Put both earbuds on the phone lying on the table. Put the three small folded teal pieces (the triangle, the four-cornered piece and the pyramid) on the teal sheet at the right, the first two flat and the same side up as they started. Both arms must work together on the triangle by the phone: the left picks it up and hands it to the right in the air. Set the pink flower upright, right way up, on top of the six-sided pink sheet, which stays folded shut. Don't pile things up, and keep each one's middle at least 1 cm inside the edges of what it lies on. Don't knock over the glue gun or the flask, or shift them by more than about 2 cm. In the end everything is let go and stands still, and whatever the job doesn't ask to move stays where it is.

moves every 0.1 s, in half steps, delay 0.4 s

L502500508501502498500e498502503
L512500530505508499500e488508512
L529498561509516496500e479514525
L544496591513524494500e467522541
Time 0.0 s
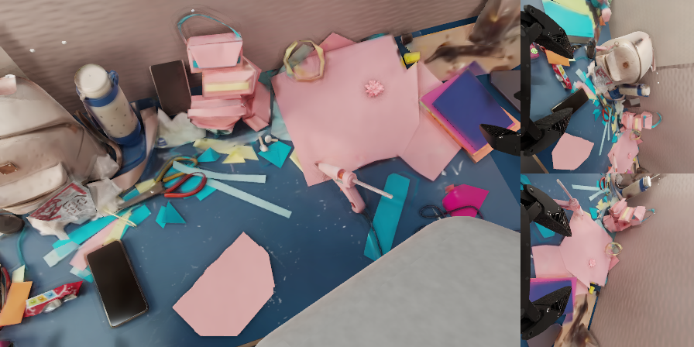C569 R596662346448558563577500564093e591654239 L395662255509558581599500489093e458643160

L560492614517532494500e456526555
L577486629519540495500e450524566
L591482637518546497500e441522577
L604478638517550498500e436516585
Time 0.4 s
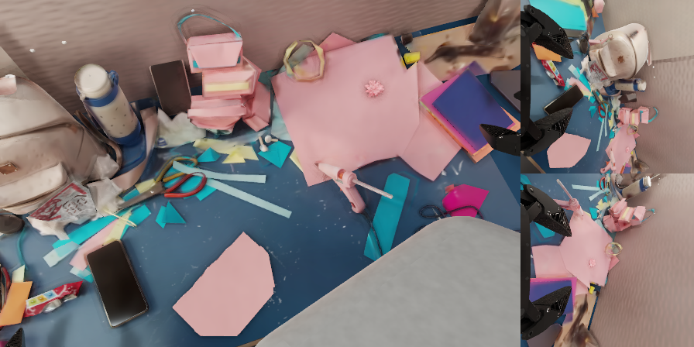C569 R596662346448558563577500564093e591654239 L399662263517555582598499481093e455645164

L616476631515552502500e434508589
L624478617511554504500e432500592
L624486601508554507500e432490592
L618496583505554512500e433482590
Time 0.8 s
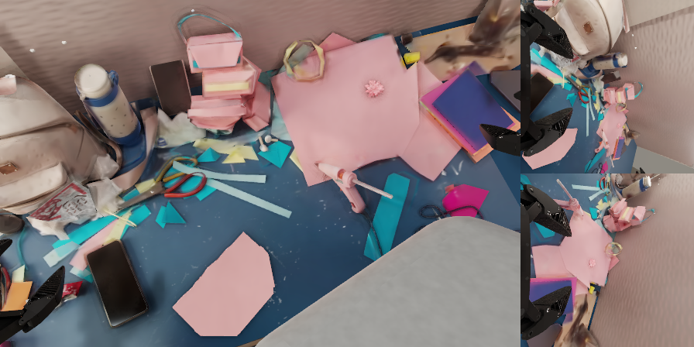C569 R596662346448558563577500564093e591654239 L415659289541544580589500454093e445649177

L607506563502550517500e436472585
L589516546498546520500e440466578
L568528531495542520500e444460572
L545536517493536524500e449458563
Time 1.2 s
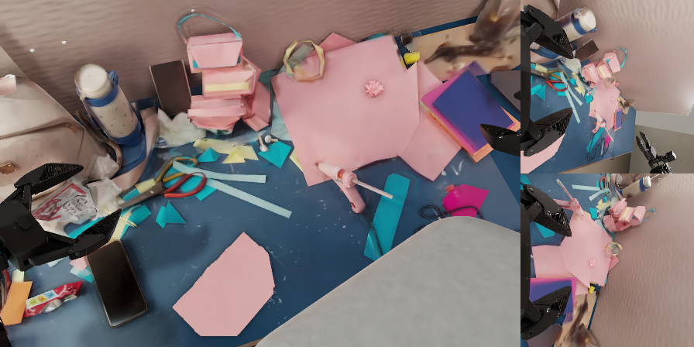C569 R596662346448558563577500564093e591654239 L439656311566540563566508425093e431648195

L525542508491530523500e453456552
L511542502491524523500e461458542
L497540498491518520500e466462534
L490534497493514517500e473468526
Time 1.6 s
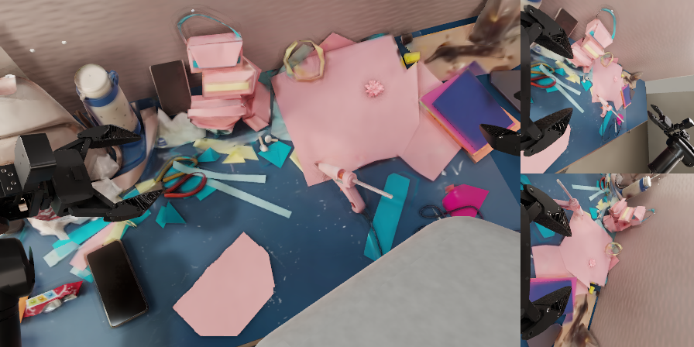C569 R596662346448558563577500564093e591654239 L455659320576551540538514409093e420642210

L487526495495510513500e480476518
L491514495496506507500e489486510
L497506498e496494507
hold
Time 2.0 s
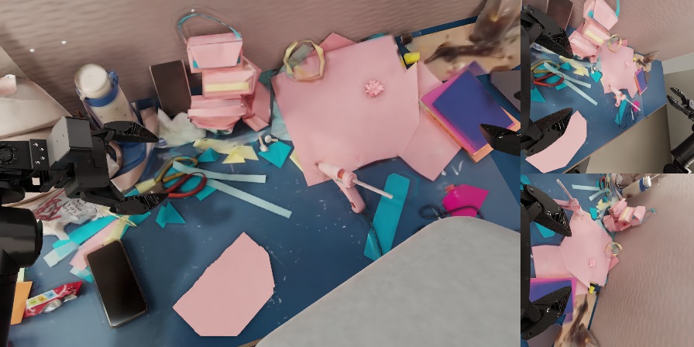C569 R596662346448558563577500564093e591654239 L456667320573564525521513403093e412634218

hold
hold
hold
L502508501499502502500e500498504
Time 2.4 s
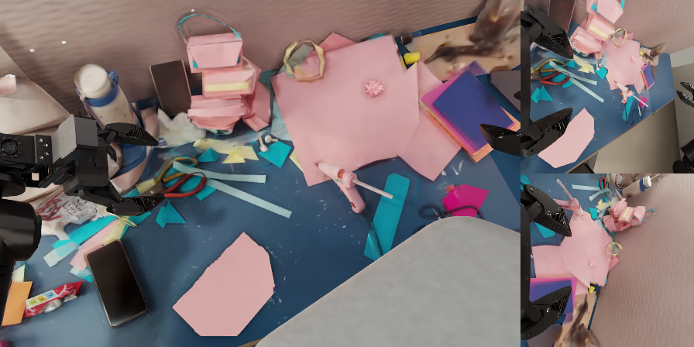C569 R596662346448558563577500564093e591654239 L455670320571567521517512402093e410631220

L508534502496504507500e501496514
L513568501494508515500e501492526
L514598496490514522500e501488533
L506616490487516527500e502484540
L491622483489516531500e502482540
L477618475488518532500e501482538
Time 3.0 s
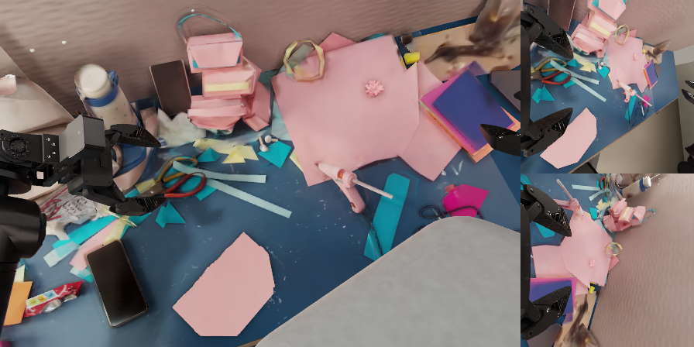C569 R596662346448558563577500564093e591654239 L456674320569570518515511402093e410631222

L465604473489516531500e501482533
L464580479492512525500e501484526
L472548484495508516500e500490516
L488520493499504506500e500496507
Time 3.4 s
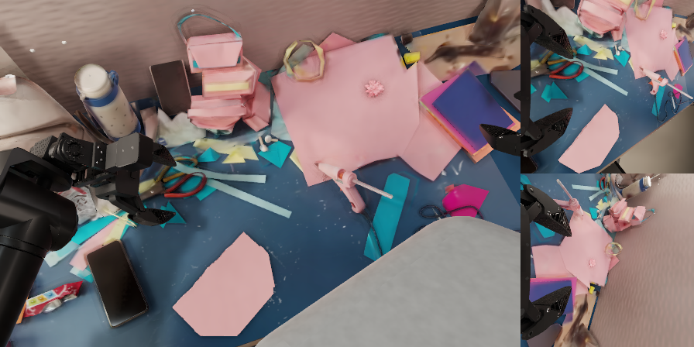C569 R596662346448558563577500564093e591654239 L455697318555583506503505400093e410628229

L498504499
hold
hold
hold
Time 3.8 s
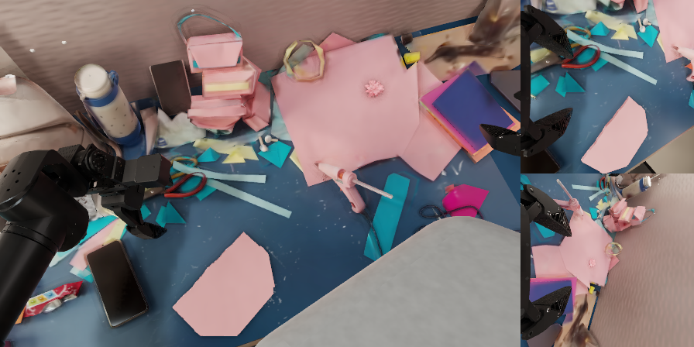C569 R596662346448558563577500564093e591654239 L449711314543590498495500400093e410625233

L502506501500498500460
L502510501500496500460
L504514498500496500460
L505514496500498500478
L505514496500500500492
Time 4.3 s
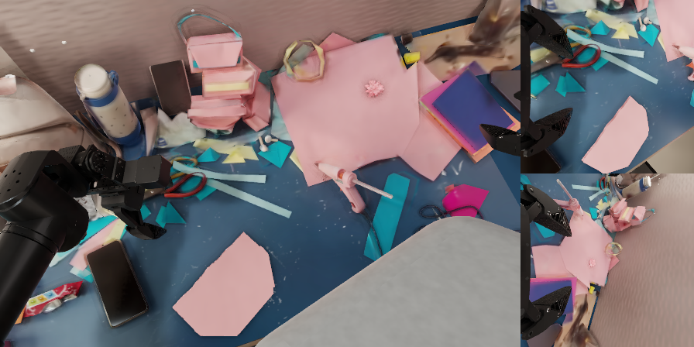C569 R596662346448558563577500564093e591654239 L449711314542591498495500400090e410625233

L504512498
L503512499
L503510499
L503510499
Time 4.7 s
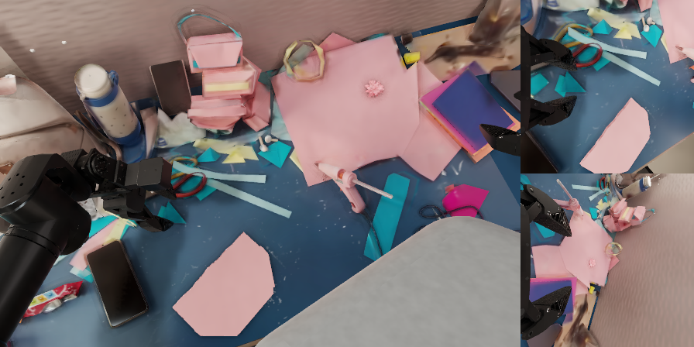C569 R596662346448558563577500564093e591654239 L449713314542591499497501400049e411626233

L501510498
L501510498
L503510499
L503510499
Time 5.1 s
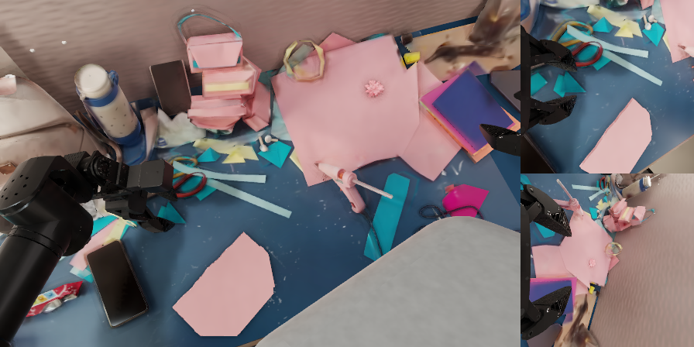C569 R596662346448558563577500564093e591654239 L449715314542591499497501400048e412626233

L503508499
L501508498
L503508499
L503510499
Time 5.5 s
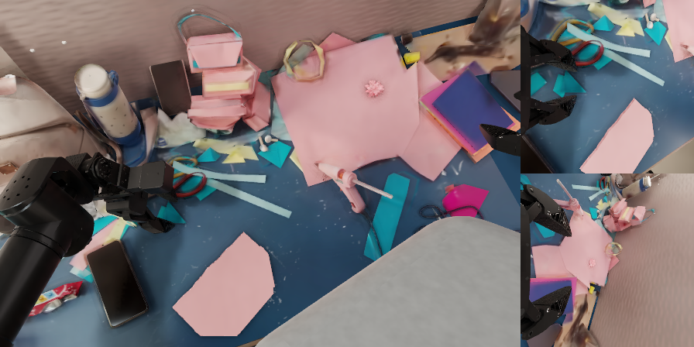C569 R596662346448558563577500564093e591654239 L449717314542591499497501400048e412627234

L503510499
L503510499
L503506499
L502506497
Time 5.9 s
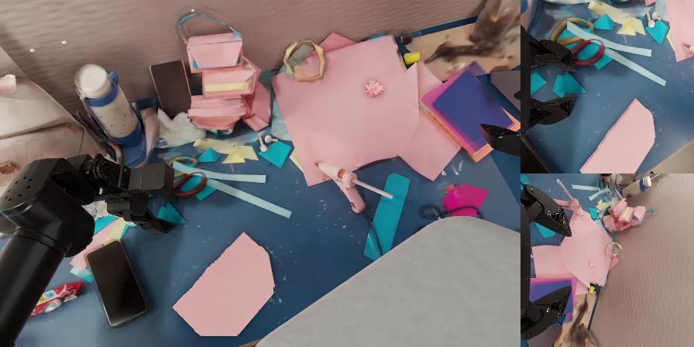C569 R596662346448558563577500564093e591654239 L449718314542591499497501400048e413627234

L502506497
L502506497
L502506497
L502506497
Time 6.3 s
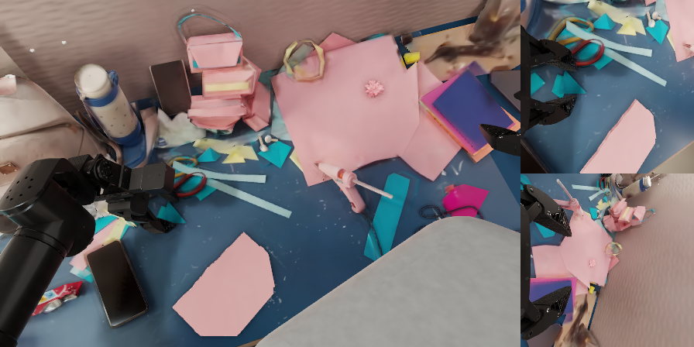C569 R596662346448558563577500564093e591654239 L449719314542591499497501400048e413627234

L502506497
L502506497
L502506497
L502506497
L502506497
L502506497
L502506497
L502506497
L501502494
L502496489
L501496482
L499498481
L499498481
L501498482
L501498491
L501498503500500500509
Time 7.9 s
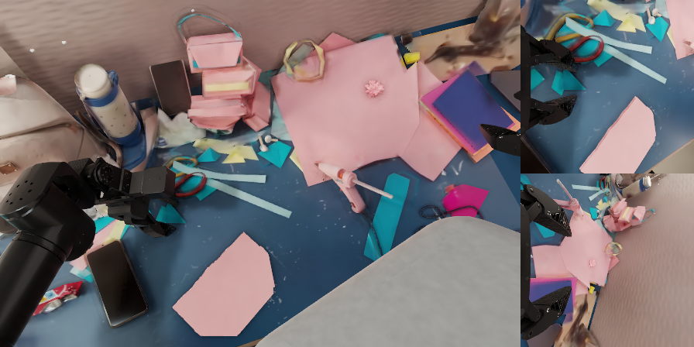C569 R596662346448558563577500564093e591654239 L449719312542591499497500400048e412627232

L498498511500500500509
L498498515500500500507
L500498512
L496498507
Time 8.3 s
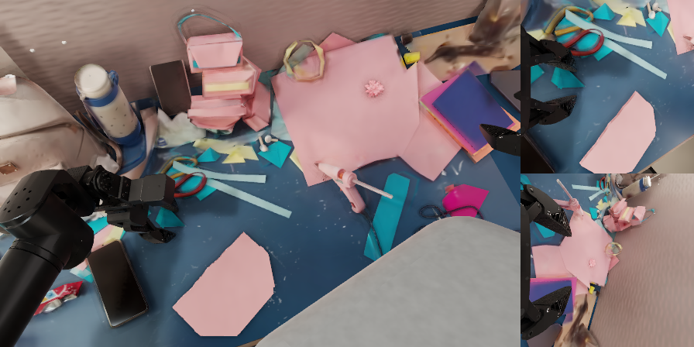C569 R596662346448558563577500564093e591654239 L449719309542591499497500400049e411627230

L494498503
L490498501
L492496502
L492496502
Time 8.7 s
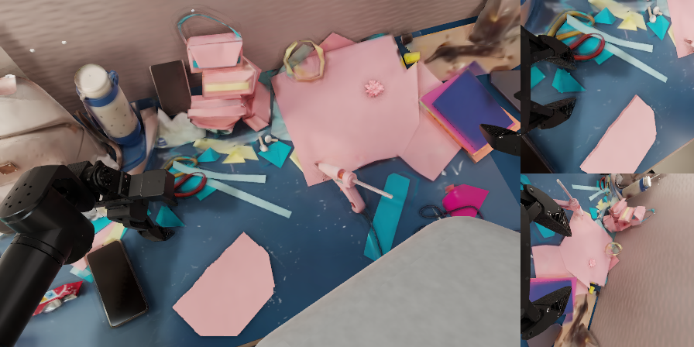C569 R596662346448558563577500564093e591654239 L449719311542591499497500400056e411627232

L492496502
L492496502
L492496502
L491496504
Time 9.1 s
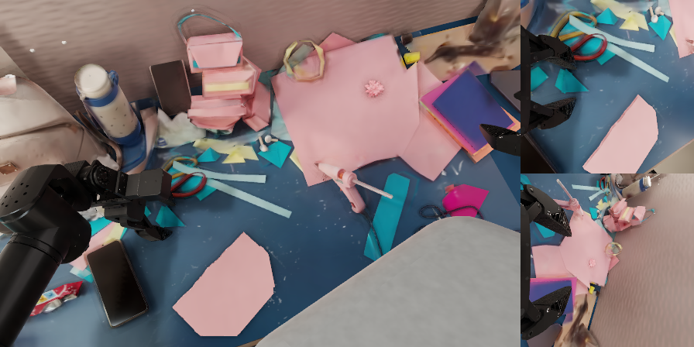C569 R596662346448558563577500564093e591654239 L448719311542591499497500400056e411627232

L492496502
L492496502
L495500501
L496502502
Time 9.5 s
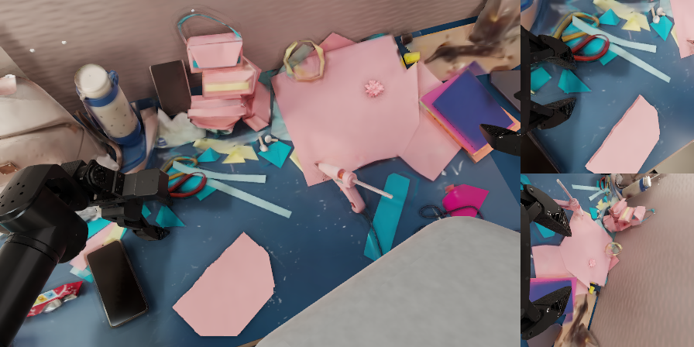C569 R596662346448558563577500564093e591654239 L446719311542591499497500400056e411627232

L501504503
L499504502
hold
hold
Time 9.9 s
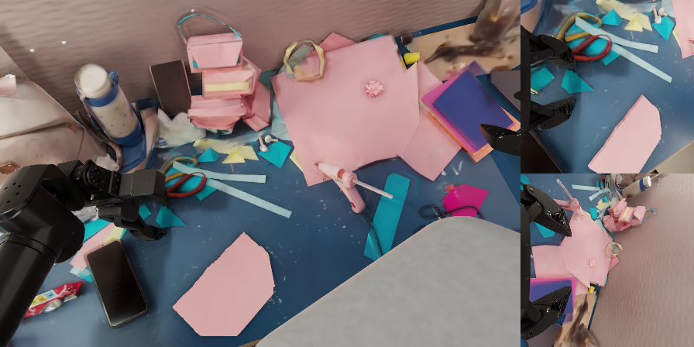C569 R596662346448558563577500564093e591654239 L445719311542591499497500400056e411627232

hold
hold
hold
hold
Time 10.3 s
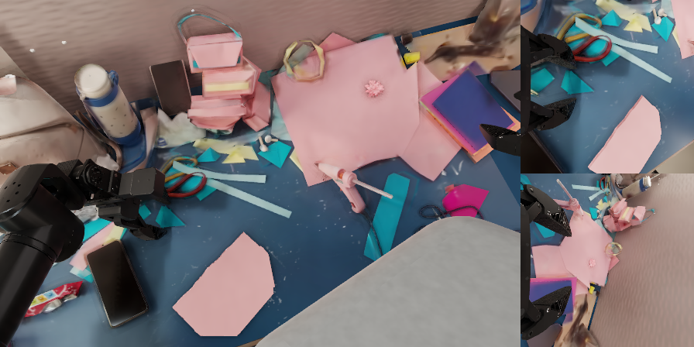C569 R596662346448558563577500564093e591654239 L445719312542591499496500400058e411627232

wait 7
L498500503500486500500
L498496508500474500500
L501498503500484500494
L503500499500496500494
L500500500500500500491
L498500499500500500494
L498500499500500500491
L498500499500500500493
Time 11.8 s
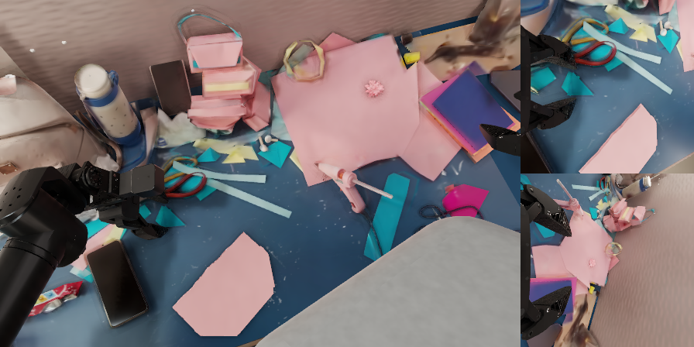C569 R596662346448558563577500564093e591654239 L445719313542591504508500400055e411627230

L498500499500500500495
hold
L498496499
L498490499
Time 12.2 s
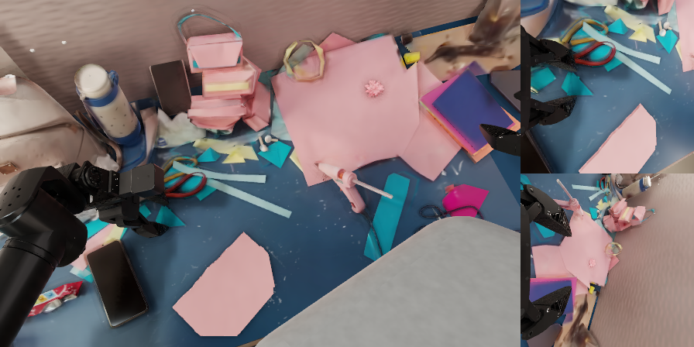C569 R596662346448558563577500564093e591654239 L445719313542591504508500400048e411627230

L500478500500500500506
L502470501
L502466504
L500464504
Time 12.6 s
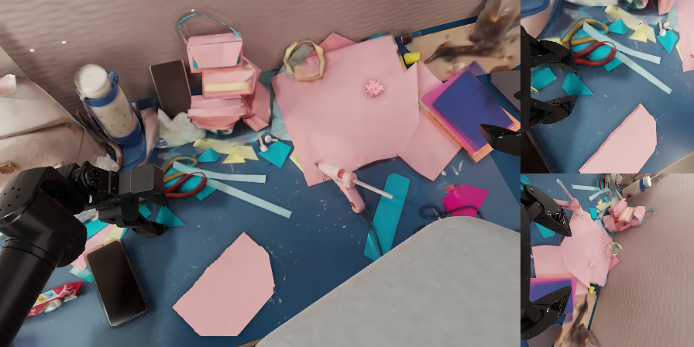C569 R596662346448558563577500564093e591654239 L444719312542591504508500400047e410627230

L501474503
L501486503
L502494501
L502496501
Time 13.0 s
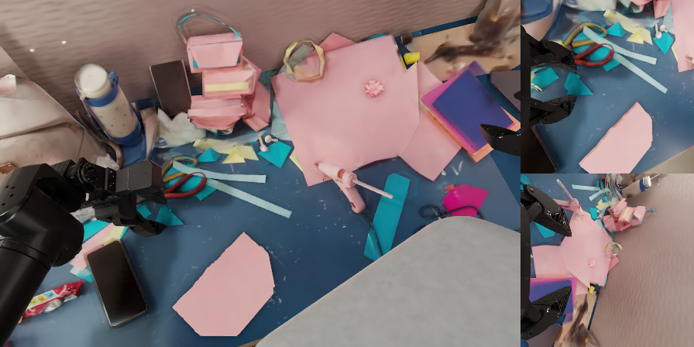C569 R596662346448558563577500564093e591654239 L444714312542591503508500400046e409625229

L502496501
L501496503
hold
hold
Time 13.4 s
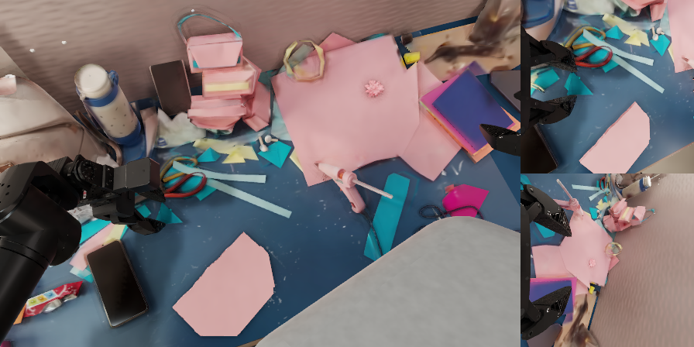C569 R596662346448558563577500564093e591654239 L444712312542591504508500400046e408625229

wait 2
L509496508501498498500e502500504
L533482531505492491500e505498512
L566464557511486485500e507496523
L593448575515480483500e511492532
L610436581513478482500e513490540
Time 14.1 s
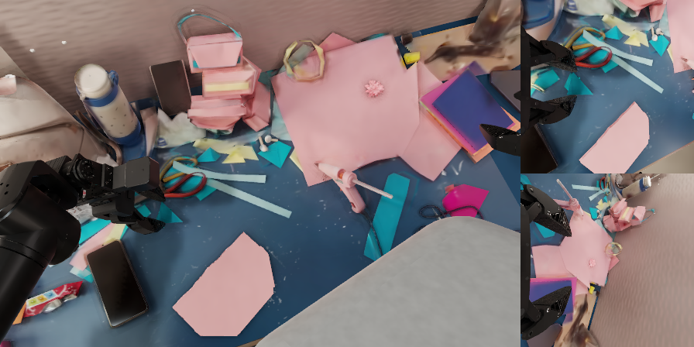C569 R596662346448558563577500564093e591654239 L445711313542591504508500400046e408624229

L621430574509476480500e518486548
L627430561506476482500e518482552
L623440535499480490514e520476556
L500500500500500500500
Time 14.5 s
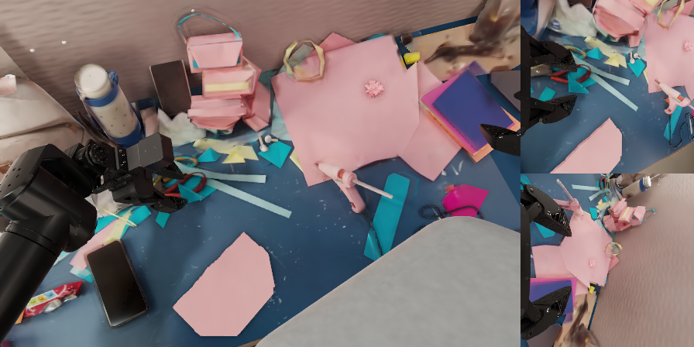C569 R596662346448558563577500564093e591654239 L459703325550585516522506403044e409623234

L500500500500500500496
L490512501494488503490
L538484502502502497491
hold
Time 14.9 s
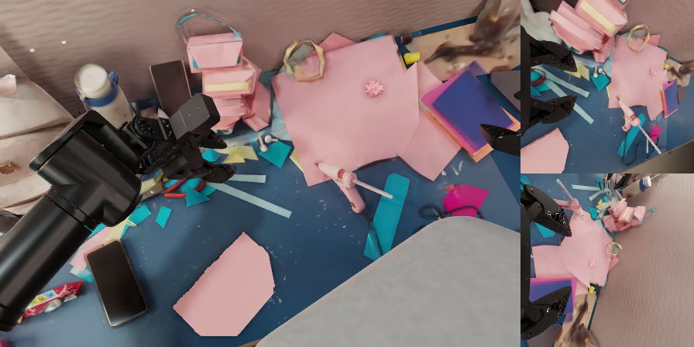C569 R596662346448558563577500564093e591654239 L481691335557578526536505407049e413620243

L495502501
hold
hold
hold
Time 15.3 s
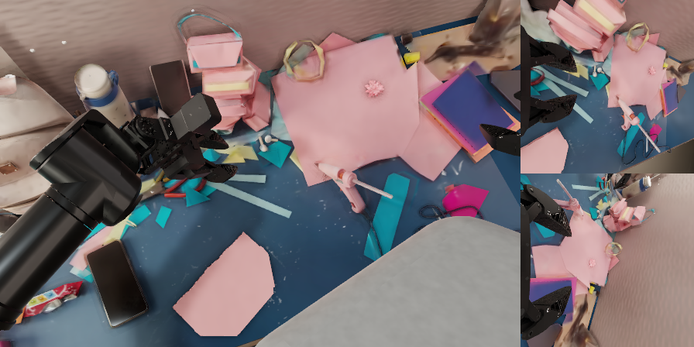C569 R596662346448558563577500564093e591654239 L481691335556579527538504408044e412619243

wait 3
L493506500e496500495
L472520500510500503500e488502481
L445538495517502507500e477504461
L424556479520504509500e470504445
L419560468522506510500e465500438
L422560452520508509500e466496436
